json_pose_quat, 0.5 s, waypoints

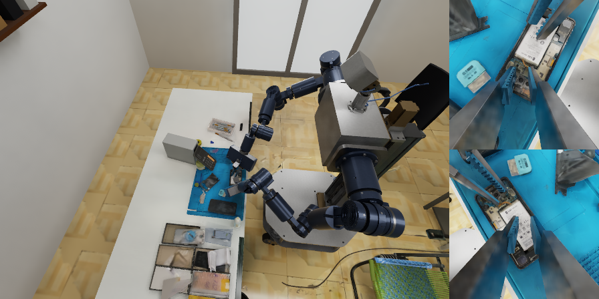R 452 34 34, 27 42 -87, 85 -53 0, 17. L 441 102 24, 25 -43 -87, -86 -51 0, 17. Camera 420 710 1197, 7 -59 -80, -99 -12 -1
{"right": {"position": [0.452, 0.034, 0.034], "rotation": [0.125, -0.844, -0.470, -0.227], "gripper": 0.017}, "left": {"position": [0.441, 0.102, 0.024], "rotation": [0.129, 0.838, -0.480, 0.225], "gripper": 0.017}}

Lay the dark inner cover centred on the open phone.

{"right": {"position": [0.471, -0.058, 0.077], "rotation": [0.080, -0.933, -0.270, -0.224]}, "left": {"position": [0.457, 0.106, 0.066], "rotation": [0.126, 0.844, -0.466, 0.234]}}
